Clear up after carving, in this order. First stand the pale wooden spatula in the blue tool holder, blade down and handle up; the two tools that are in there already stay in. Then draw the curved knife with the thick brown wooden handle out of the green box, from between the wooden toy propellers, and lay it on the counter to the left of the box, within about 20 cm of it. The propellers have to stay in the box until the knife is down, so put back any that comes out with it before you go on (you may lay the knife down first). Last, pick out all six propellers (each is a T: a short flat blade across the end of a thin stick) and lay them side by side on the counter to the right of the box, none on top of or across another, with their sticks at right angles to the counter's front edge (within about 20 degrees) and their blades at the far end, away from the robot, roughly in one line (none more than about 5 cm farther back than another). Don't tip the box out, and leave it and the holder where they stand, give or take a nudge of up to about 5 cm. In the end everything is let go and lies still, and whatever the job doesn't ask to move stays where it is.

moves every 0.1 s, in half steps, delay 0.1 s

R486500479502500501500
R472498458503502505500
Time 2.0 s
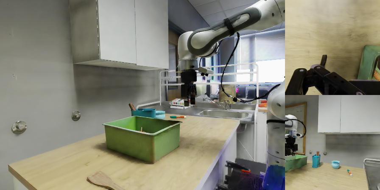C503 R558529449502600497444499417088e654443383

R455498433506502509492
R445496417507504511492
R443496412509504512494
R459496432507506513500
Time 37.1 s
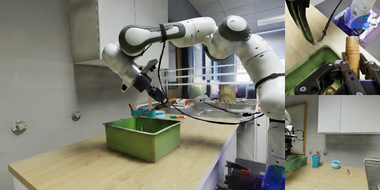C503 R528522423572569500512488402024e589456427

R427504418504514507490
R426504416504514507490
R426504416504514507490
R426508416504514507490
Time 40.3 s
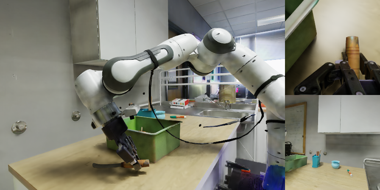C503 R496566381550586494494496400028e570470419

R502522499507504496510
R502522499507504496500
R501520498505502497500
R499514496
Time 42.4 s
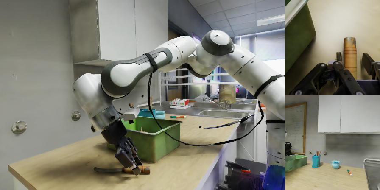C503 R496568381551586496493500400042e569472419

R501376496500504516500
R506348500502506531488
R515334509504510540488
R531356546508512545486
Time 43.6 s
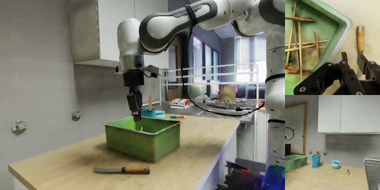C503 R496531399504600496482497402025e611441400

R542514565512508522500e573494410
R536518559511508520500
R531522556511506518500
R530524550510506514500
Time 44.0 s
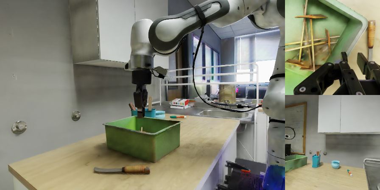C503 R499530406493600499479498402025e619439391

R529522546507506513500
R526520543507506513500
R523518541507504511500
R523518541507504511500
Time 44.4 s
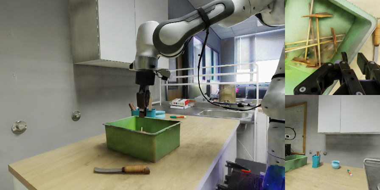C503 R500530410489599501478499402025e623439388

R523518539507504511500
R522520536505504509500
R522520527504504507500
R521520523503504505500
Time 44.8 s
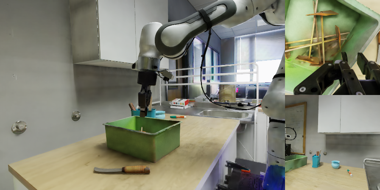C503 R501530413486599502478499403025e624439386

R520518520505504505500
R517518518505504505500
R517518518505504505500
R517518516
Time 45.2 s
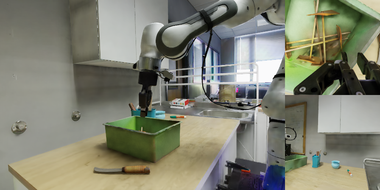C503 R501531414484599503477499403025e625439385

R516514512
R508508506
R502504499
R497500497
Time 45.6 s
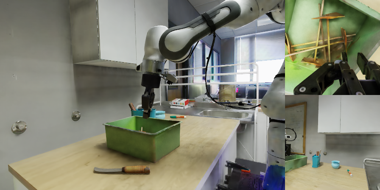C503 R503533416483598505476501403025e627440382

R495500495
R495500497
R496500499
R496500499
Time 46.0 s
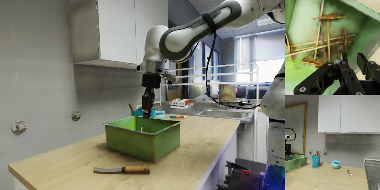C503 R504533416483598505476501403025e626440382

R496500499
R496500499
R495498497
R496498499
R494516510497498495500
R492534523495498489500
R490556540493496483500
R488572555494494479500
R486572556494494477500
R484580548492496479500
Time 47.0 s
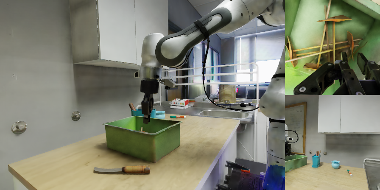C503 R504540422489599504477501403025e621439389

R485580535493498483500
R486576526496500485500
R486564518497500488500
R486552510500502492500
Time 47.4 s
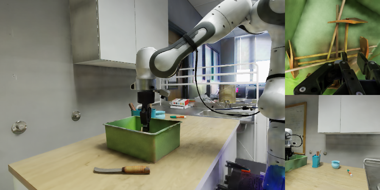C503 R503551428497600500480499402025e613440402

R489544505
R492536502
R494532502
R496528501
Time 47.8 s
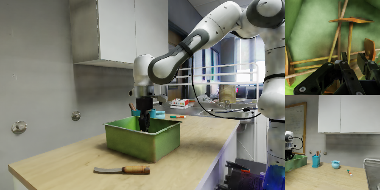C503 R502558428499600498480498402025e609442408

R498526501
R498528501
R500528500
R502526499
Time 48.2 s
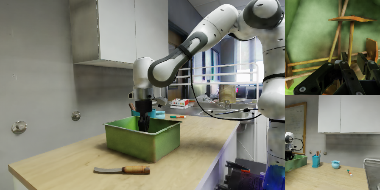C503 R501560428499600498479498402025e608442411

R502520499
R504516499
R504512501506502498500
R504512501506502498500
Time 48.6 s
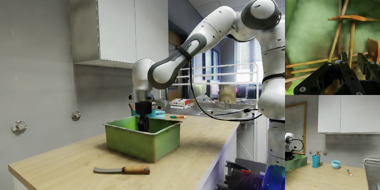C503 R501562428499600497479497402025e607443412

R504510501506502498500
R506510498
R504508499
R502504501
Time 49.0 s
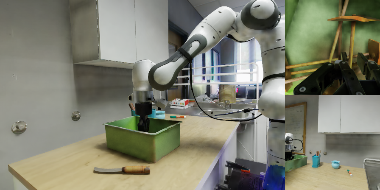C503 R501563428500600499479499402025e607443412

R503502503
R501500504
hold
hold
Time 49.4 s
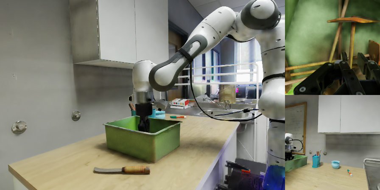C503 R501563428500600500478500402025e607443412

hold
hold
hold
R500498500500498500475
R500498500500498500475
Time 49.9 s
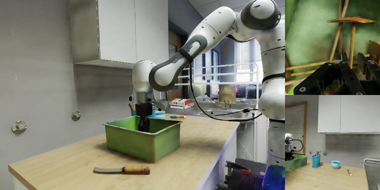C503 R501563428500600500478500402023e607443412

R500498500500498500478
R500498500500498500489
R501498502500500500495
R501498502500500500495
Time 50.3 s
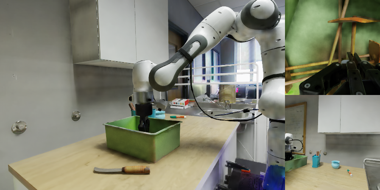C503 R501563428500600500478500402005e607443412

R501498502500500500495
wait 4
R500480500
R500462500
R500432500
R504408499
R507378496
R509358495
